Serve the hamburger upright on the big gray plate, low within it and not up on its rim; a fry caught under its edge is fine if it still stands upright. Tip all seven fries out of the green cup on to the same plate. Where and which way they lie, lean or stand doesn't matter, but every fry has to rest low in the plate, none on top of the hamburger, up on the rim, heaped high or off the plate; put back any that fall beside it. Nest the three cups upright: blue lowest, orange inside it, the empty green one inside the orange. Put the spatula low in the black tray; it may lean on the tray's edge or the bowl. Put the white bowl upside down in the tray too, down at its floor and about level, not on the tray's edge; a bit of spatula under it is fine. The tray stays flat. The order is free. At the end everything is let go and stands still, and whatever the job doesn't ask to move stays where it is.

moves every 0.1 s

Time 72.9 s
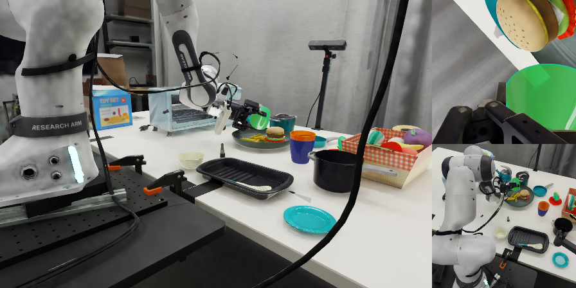C516 R550555519594535505468578554078e453440452

R496499498516505500490
R496498498516505500490
R496498498511504500490
R496497498506502500490
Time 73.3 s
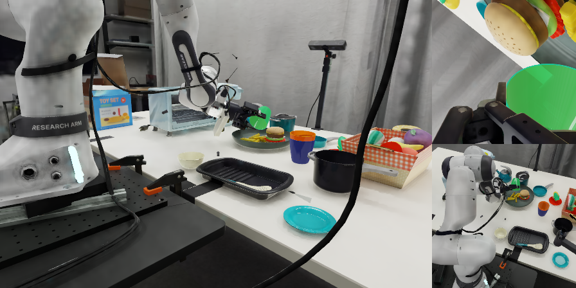C516 R549556519594535505471569567078e453440452

R497497499
R497497499
R498497499
R498497498
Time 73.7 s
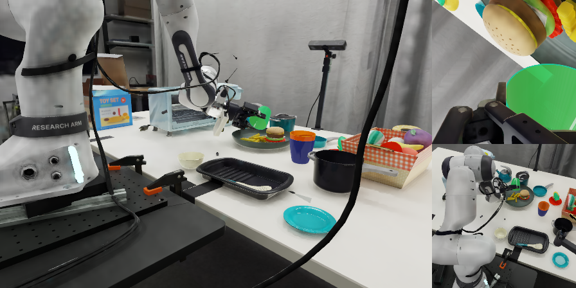C516 R549556519594534505471568568078e453440452

R498497498
R498497499
R498497499
R499496499
R499496499
